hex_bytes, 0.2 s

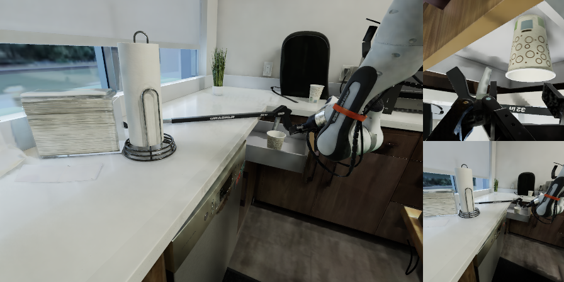R 378 309 824, -17 58 80, -97 5 -25, 54. Camera 309, 1 40 92, 100 -3 0

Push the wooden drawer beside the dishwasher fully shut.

96261A7116EB87A730D7D
